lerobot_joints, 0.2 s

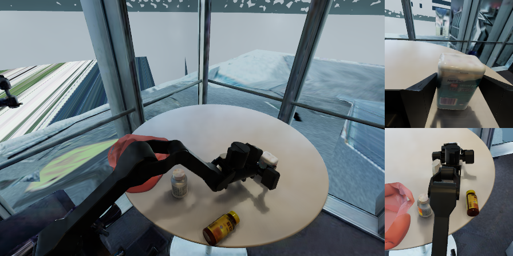R joints -20 145 92 41 -2 -6, 626 -226 74, 93 -31 -22, -29 -95 10, 56. Camera 67 -365 561, 63 56 -54, 66 -75 -1
{"j1.pos": -20.4, "j2.pos": 144.7, "j3.pos": 91.5, "j4.pos": 40.7, "j5.pos": -2.1, "j6.pos": -6.2, "grip.pos": 65}

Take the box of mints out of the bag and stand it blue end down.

{"j1.pos": -20.3, "j2.pos": 145.6, "j3.pos": 92.0, "j4.pos": 40.9, "j5.pos": -1.7, "j6.pos": -7.4, "grip.pos": 47}
